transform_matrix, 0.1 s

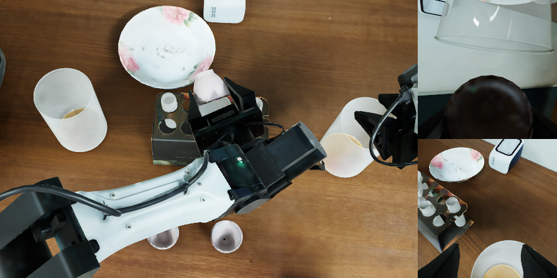R 319 -272 229, 67 55 -50, 61 -79 -4, 48. L 349 -23 214, 90 35 -24, -39 91 -12, 55. Camera 4 3 856, 38 -4 -92, 1 -100 4
right matrix: 0.417 0.613 0.672 0.319 0.276 -0.789 0.549 -0.272 0.866 -0.043 -0.498 0.229; gripper: 0.048
left matrix: -0.181 -0.387 0.904 0.349 -0.202 0.914 0.351 -0.023 -0.963 -0.119 -0.244 0.214; gripper: 0.055

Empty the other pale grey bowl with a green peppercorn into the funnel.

right matrix: 0.417 0.613 0.671 0.319 0.276 -0.789 0.549 -0.272 0.866 -0.044 -0.497 0.229; gripper: 0.049
left matrix: -0.204 -0.371 0.906 0.333 -0.457 0.854 0.247 -0.041 -0.866 -0.363 -0.344 0.217; gripper: 0.050
